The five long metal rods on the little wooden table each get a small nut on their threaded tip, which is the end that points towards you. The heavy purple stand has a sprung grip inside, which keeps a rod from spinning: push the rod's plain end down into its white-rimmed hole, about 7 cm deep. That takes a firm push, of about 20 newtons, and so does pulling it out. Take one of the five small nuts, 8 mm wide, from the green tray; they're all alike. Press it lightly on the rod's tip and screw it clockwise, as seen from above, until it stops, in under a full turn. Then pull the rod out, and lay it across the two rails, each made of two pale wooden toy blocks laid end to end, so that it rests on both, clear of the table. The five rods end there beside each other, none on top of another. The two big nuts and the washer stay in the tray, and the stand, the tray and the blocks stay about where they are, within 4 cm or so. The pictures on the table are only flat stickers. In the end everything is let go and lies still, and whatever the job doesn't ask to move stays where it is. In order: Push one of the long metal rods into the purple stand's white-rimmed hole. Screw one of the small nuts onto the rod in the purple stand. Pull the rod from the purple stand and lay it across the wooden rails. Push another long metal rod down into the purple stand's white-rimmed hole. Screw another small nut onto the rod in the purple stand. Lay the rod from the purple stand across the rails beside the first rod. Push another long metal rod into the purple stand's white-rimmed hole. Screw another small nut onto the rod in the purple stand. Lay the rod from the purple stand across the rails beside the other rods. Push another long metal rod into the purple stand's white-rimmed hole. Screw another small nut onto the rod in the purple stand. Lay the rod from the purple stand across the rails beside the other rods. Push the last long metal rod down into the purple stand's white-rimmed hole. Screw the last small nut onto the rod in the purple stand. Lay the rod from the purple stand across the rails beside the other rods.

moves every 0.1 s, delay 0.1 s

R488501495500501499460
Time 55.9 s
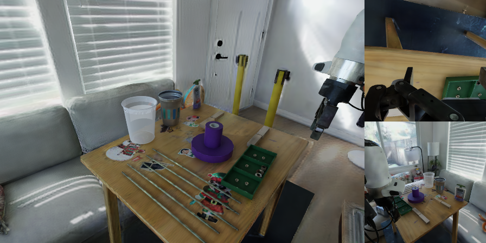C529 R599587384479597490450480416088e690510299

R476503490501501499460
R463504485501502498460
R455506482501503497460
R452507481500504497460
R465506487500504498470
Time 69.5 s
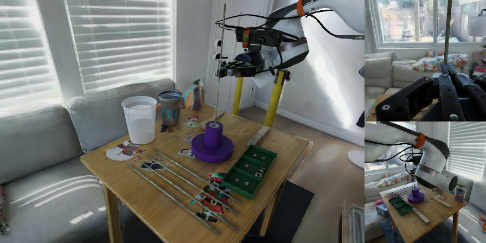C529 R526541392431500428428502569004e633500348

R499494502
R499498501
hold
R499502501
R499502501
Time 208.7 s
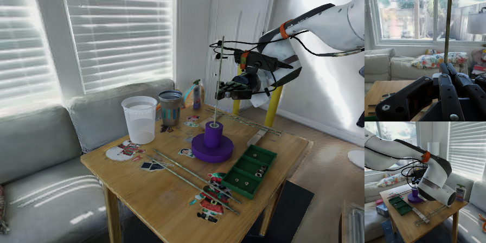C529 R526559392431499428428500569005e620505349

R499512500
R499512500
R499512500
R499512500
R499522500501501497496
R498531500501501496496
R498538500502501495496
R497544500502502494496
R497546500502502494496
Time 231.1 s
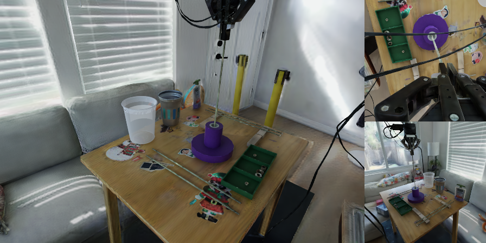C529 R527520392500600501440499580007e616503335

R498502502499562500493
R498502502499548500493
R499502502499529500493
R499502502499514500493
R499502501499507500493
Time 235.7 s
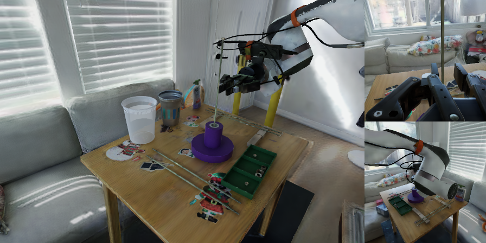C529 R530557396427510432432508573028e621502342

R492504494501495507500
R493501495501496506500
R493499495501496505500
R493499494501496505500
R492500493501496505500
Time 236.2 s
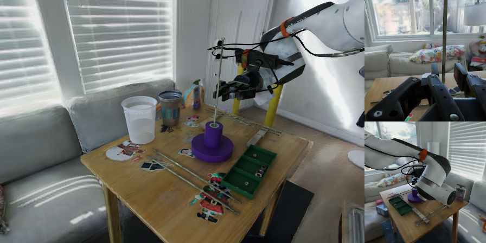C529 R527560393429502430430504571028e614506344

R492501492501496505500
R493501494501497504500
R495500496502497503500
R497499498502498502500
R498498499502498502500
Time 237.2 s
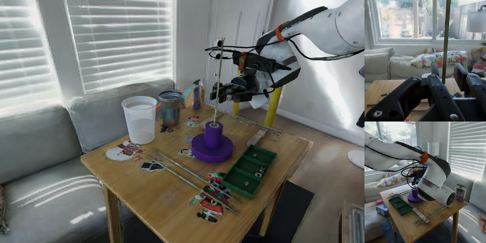C529 R525560392431499428428500569028e612507345

hold
R501501499
R502502499
R502502499
R502502499
R501502499
R501501499
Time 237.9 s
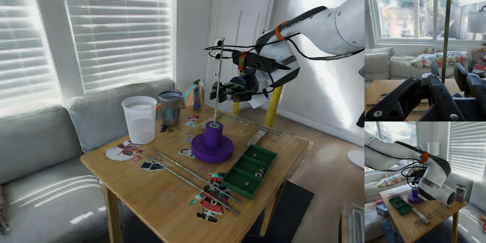C529 R525560392431500428428500569028e612507345

hold
hold
hold
hold
R500499500500500500472
R500499500500500500472
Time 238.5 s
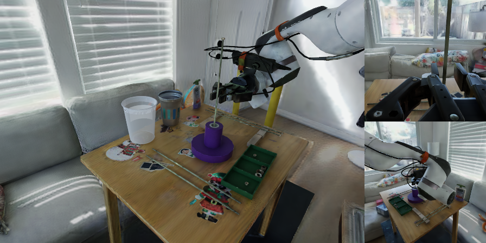C529 R525560392431500427427500569026e612507345

R500499500500500500476
R500499500500500500486
R499499501500501500495
R499499501500501500495
R499493501500501500495
R499486501
R499481501
R499477501
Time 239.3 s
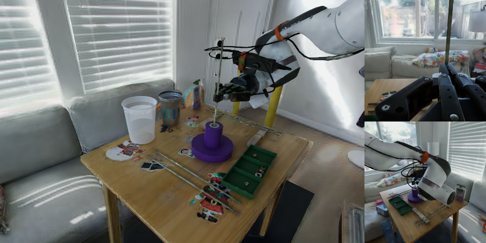C529 R525560391432500427427500568005e612507345

R499473501
R499469501
R499466501
R499462501
R499458501497501502495
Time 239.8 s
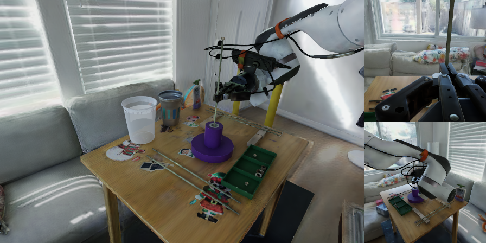C529 R525560391432503427426500568005e613506345

R499456501497501502495
R499454500496502502495
R499452500496502503495
R499451499495502503495
R499450499495502504495
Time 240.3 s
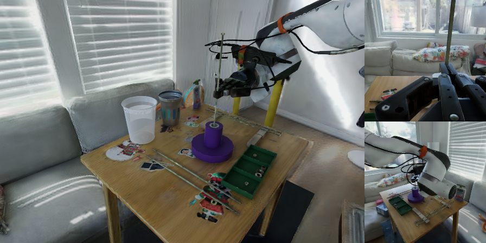C529 R525557392432506427426500568006e615505344

R500447499495502504495
R500444499495501504495
R500437498495501504495
R500432499495502504495
R500438498495502504495
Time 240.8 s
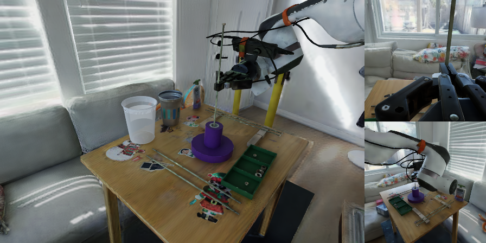C529 R525550392433506426426500568006e619503344

R500448498495502504495
R500467499495502503495
R497485499495503501495
R495495499496502500495
R494497499496502499495
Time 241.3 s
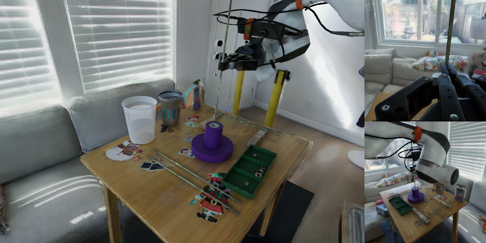C529 R526537392433503426426498567005e625501343

R495497500496502500495
R497498500497502500495
R500498501
R501499501
R502498500
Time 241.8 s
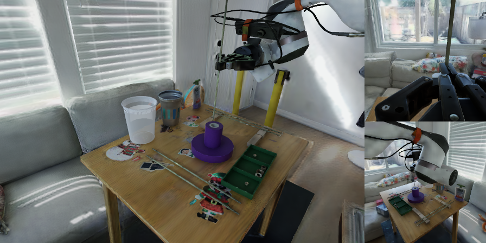C529 R525537392432501427427500568005e625501342

R501498499
R501498499
hold
hold
hold
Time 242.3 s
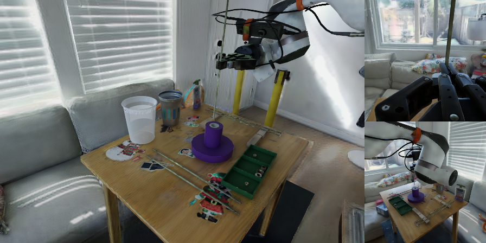C529 R525536392431500427427500569005e625501342

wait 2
R502501502503497500495
R504500505507495500495
R509500510513491500495
R513501515520487500495
R515508519525483500495
R514514521527481499495
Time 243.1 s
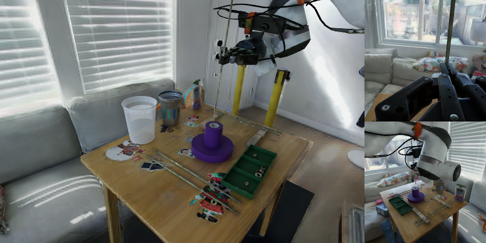C529 R528532394436506424424491564005e622502344

R513523521528480498495
R512530521528480498495
R512535521528479497495
R514536521527479497495
R515537522527479497495
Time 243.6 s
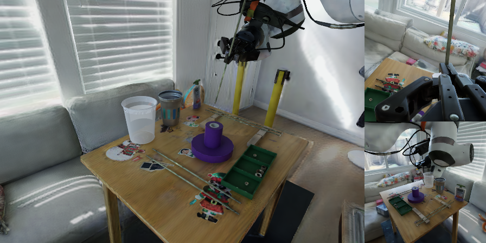C529 R532536400449530419414472544005e614508350

R517538522526478497495
R518539522526478498495
R518540522526478497495
R519540521525478497495
R519539522525478497495
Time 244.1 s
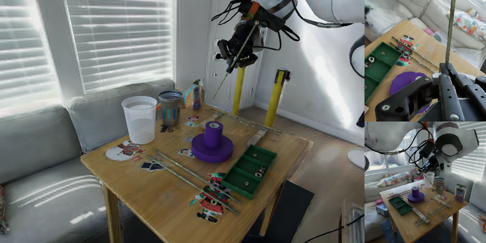C529 R537546407464554424409462516005e609513355

R518540523525479498495
R518541524525479498495
R517541523525480498495
R517541521525480497495
R516541520524480498495
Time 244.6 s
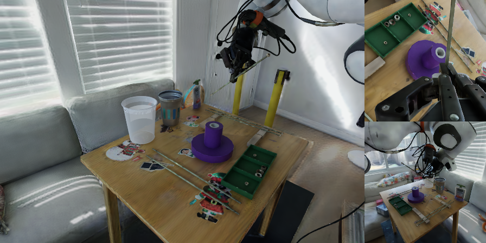C529 R542555414477574437408461489005e606514354

R517542517523480498495
R518542515522480499495
R519541512521480499495
R520541510520480500495
R520541508520479500495
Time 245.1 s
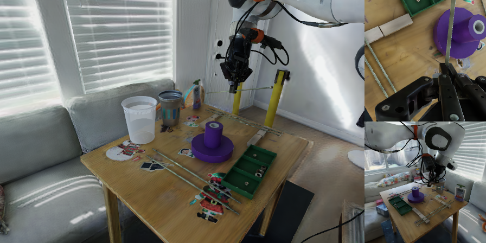C529 R545569423488591460413472460005e605511345

R520543507520479500495
R520543506520479501495
R519543506520479501495
R519543505519479501495
R517541504517480501495
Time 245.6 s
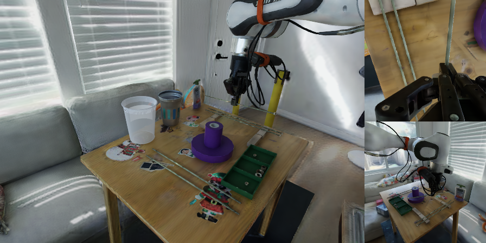C529 R550584430494599487422487438005e610505333

R514536503514482501495
R512530503511484500495
R510520504509486500495
R508514504506489500495
R506509505504491499495
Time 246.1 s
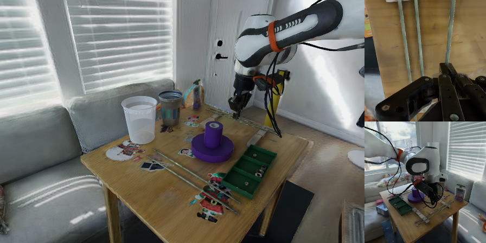C529 R553597431493600503432497427005e618501329

R505507505502493499495
R504505506502493499495
R502504507502494499495
R502505507502494499495
R502505508502494499495
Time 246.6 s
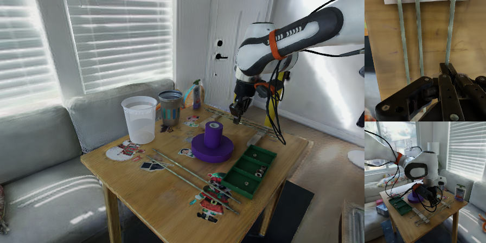C529 R554602430493600504433498426005e618501329

R502503508502494499495
R502500508502495499495
R502497508501495499495
R502496508501495499495
R502496508501495499495
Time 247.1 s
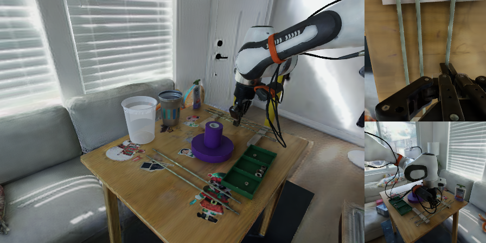C529 R554604430493600504433499425005e618501330

R501495508501495499495
R501495508501496499495
R500495506501497499495
R500496504
R500498501
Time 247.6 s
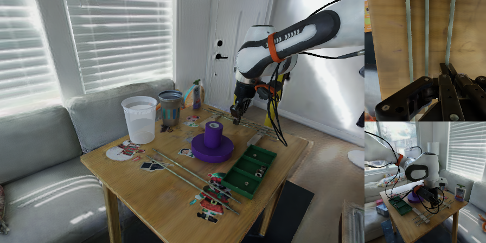C529 R555603432493600505436499423005e618501330

hold
R502500499
R502501499
hold
hold
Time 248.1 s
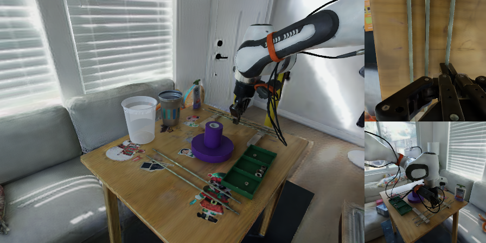C529 R554603432494600505437500422005e617501330

hold
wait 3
R500502500
R500505500
R500505499
R499504499
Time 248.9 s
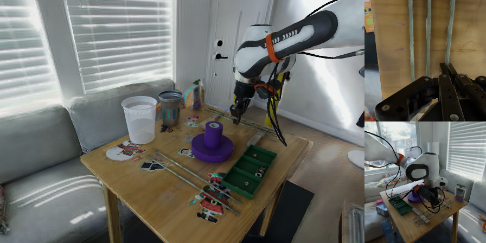C529 R555603432494600505437500422005e617501330

R499504499500500501514
R499503499500500501510
R499503500500500501509
R499503499
R499491499
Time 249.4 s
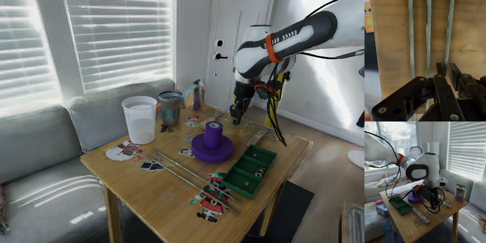C529 R555603432494600505437500422015e617501330

R499479499
R490462487500500501508
R483450473499500500508
R473445457498501500506
R468447449497502500500
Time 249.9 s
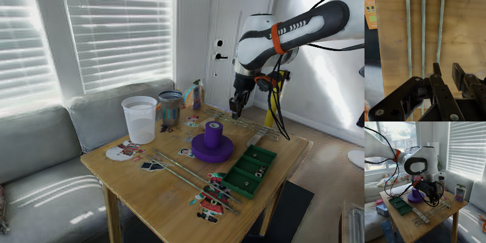C529 R552594429494600506438502422023e620500328

R467452446497503499500
R467454446498503498500
R469462450500503498500
R472469454501504498500
R475476458501504498500
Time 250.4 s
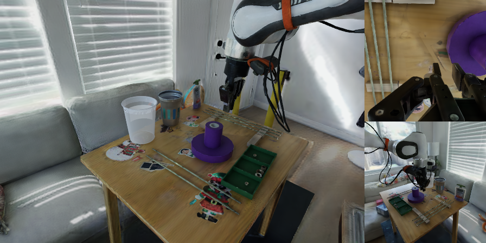C529 R539578410495600502439499421023e622499319

R483483470500504498500
R483487471500504499500
R480489468499504500500
R475491462499503500500
R479492468499503500500
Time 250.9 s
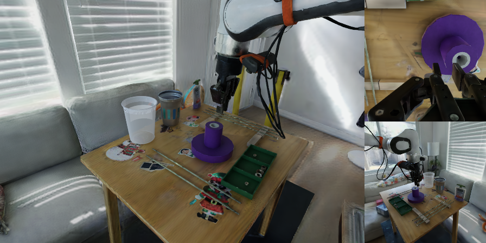C529 R531574398497600503438500422023e619501312

R478495466499503499500
R477498464499504499500
R473500460499504500500
R479499468499503500500
R479504469500503500500
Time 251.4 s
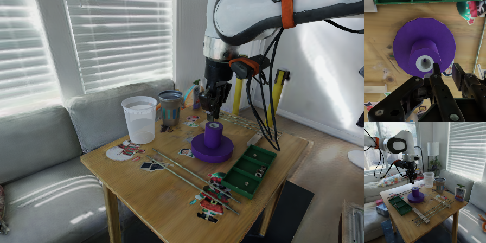C529 R523575385498600502438500422023e618502308

R479509468499503500500
R476515465499504500500
R481512473500504500500
R481517477501504500500
R481523480501504501500
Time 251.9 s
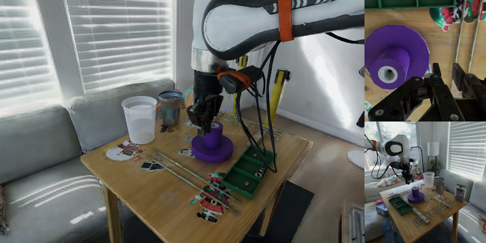C529 R516580372500600500438500422023e615503305

R479530478501504501500
R484526484501503501500
R485528484501503501500
R486528485501504501500
R486528485500504501500
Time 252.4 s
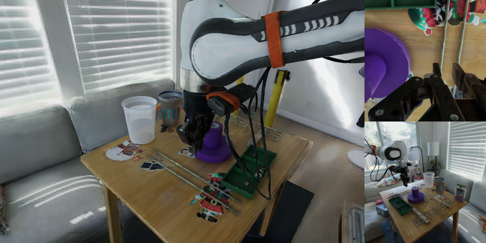C529 R511589365500600500438500422023e612506303

R487526487501504501500
R489520490501504501500
R491516492501504501500
R492513494501503501500
R493512495500503501500
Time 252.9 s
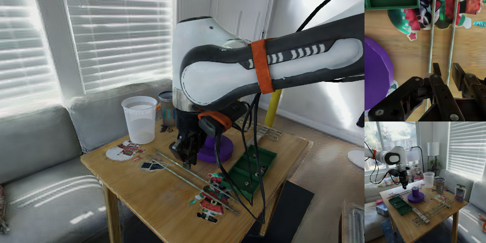C529 R507597359501600500437501422023e609508301

R493511496500503502500
R494510496500504502500
R494509496501503502500
R494509495501503501500
R495508496501503501500
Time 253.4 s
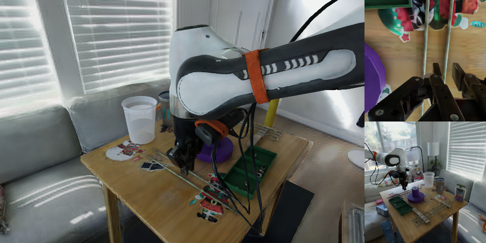C529 R506600358501600500437500422023e608509300

R496506498501504501500
R497503499501504502500
R497502500500504502500
R497501500500503502500
R498501500500503502500
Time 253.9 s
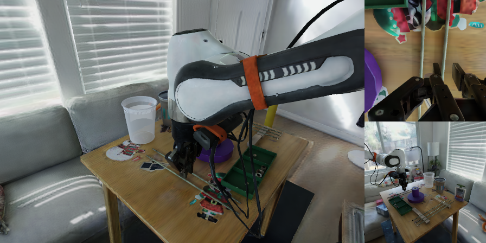C529 R505601357501600500437501422023e607510300

R498501499
R499501498
R500501498
R500500498
R501500498
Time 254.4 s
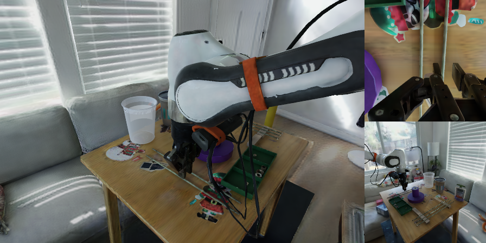C529 R504602358500600501435500424023e607510300

R501499498
R501499498
R501499498
R501499498
R501499499
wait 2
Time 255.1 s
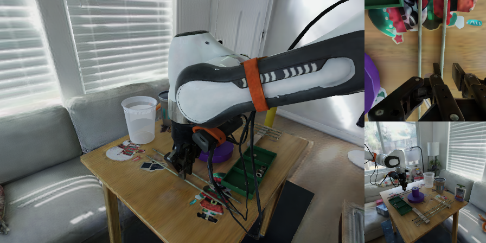C529 R505602357499600500435500424023e607509300

hold
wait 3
R501503501
R501507501
R501509502
R501510501
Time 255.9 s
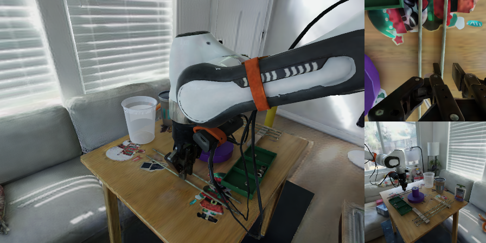C529 R505602357499600500435499424023e608509300

R500510501
R499511500
R498510500
R497509500
R497507501
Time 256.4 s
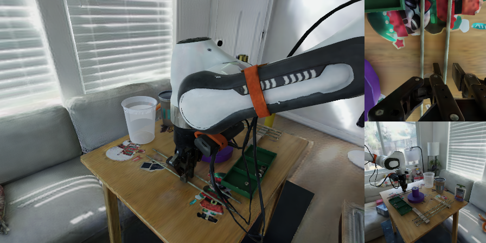C529 R506605357500600500435500424023e608509300

R497505501
R497504502
R497504502
R497504502
R497503502
R497503503
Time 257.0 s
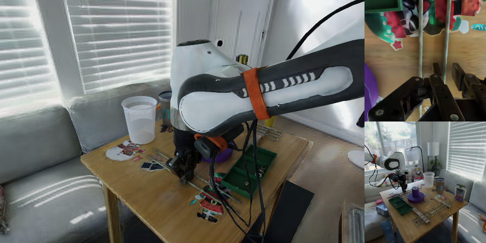C529 R506606356499600500435499424023e607509300

R498501503
R498500502
R498499502
R498499501
R498499501
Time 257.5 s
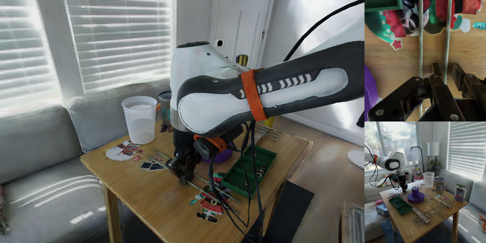C529 R505607357499600500435499424023e607510300

hold
hold
hold
hold
hold
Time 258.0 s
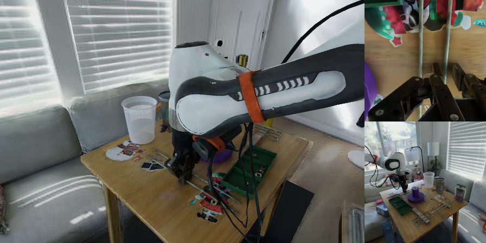C529 R505607357499600501435500424023e606510299

R502499499
R502499499
R502500499499500499477
R502500499499500499477
R501500499500500499481
R500500499500500500491
hold
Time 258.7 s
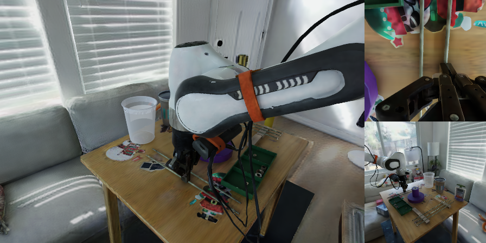C529 R505607357500600500435500424004e606510300

hold
R500487500
R500474500499501500496
R504460504493505499496
R509449510487510499496
R512444515481515499496
R514442517478518500496
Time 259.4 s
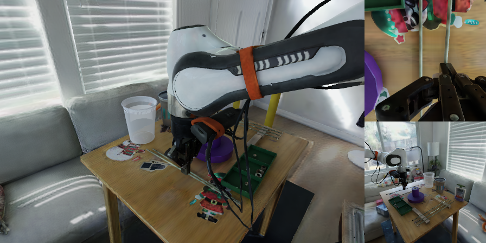C529 R505598358502600494433497426005e606509303

R512443515476519500496
R510445511475520500496
R508448508476520499496
R507450508477520499496
R507453508477519498496
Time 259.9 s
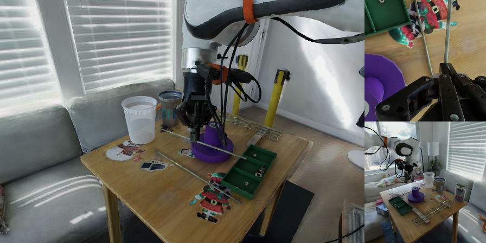C529 R511578366497593464419477446005e607506318

R507455508477519497496
R507458510477519497496
R507460511478519496496
R507462512478519495496
R506464512478519495496
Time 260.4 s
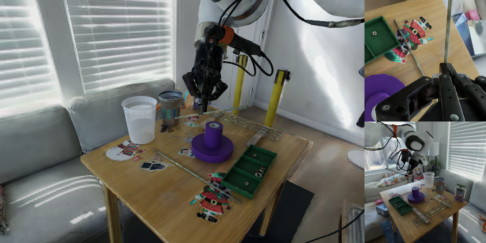C529 R515561371487579440411464472005e607506329

R506467512477520494496
R505470513477519494496
R505472513477519494496
R505474513477519493496
R505476513476519493496
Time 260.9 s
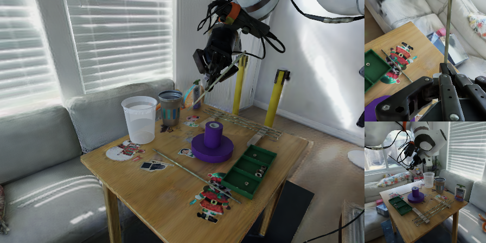C529 R519545378472557423408462505005e609507338

R505478512475519493496
R506482512474519494496
R507486511473519494496
R509489510472519495496
R509491509471519495496
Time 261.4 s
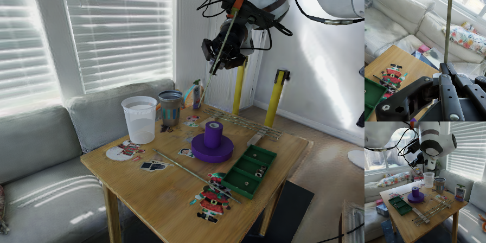C529 R521538384459539418410469530005e611507343

R510495509470519495496
R509498510470519496496
R508501511470519496496
R506503511472519496496
R504504507477515495496
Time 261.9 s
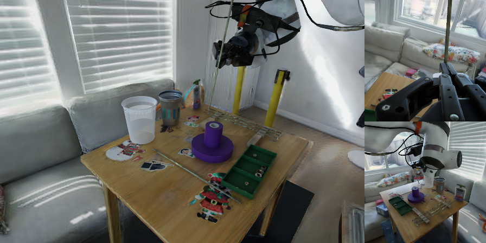C529 R525535391441513420419484557005e617504343

R503504504480513495496
R502503504481512496496
R500503502485509496496
R499507499488507496496
R497510497491505496496
